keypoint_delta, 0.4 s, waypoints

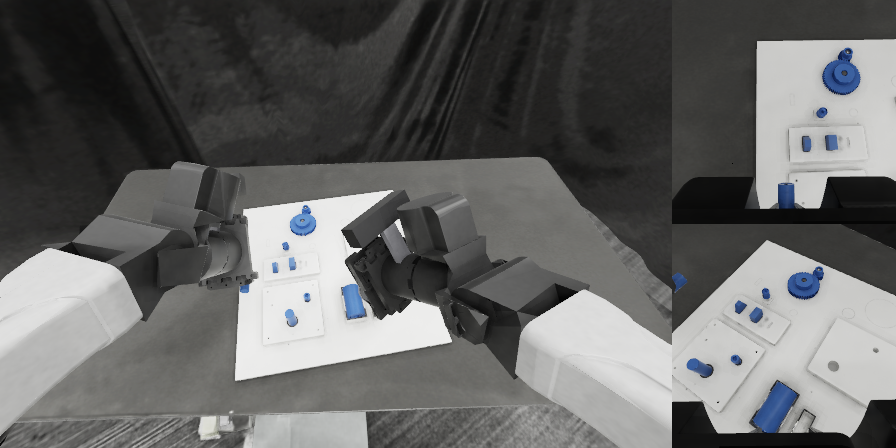R 53 434 199, -49 71 51, 74 2 68, 40. L -163 427 220, -5 83 56, 99 -2 13, 11. Camera 544, -2 79 61, 100 2 0

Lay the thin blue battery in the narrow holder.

R611492507492484508482483505 L611500500486509484509508486
